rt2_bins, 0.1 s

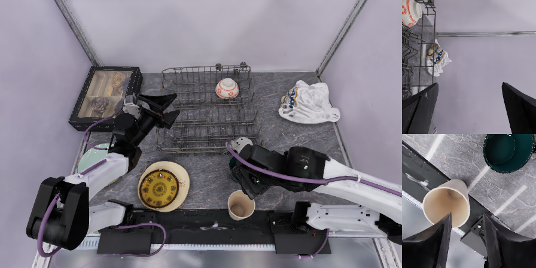R 86 -113 191, 29 31 -91, 64 -77 -6, 42. L 351 130 251, 85 -52 0, 0 0 100, 84. Camera -109 15 853, 49 3 -87, 1 -100 -3

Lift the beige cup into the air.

0 126 128 128 128 128 128 133 128 128 128 128 128 128 1
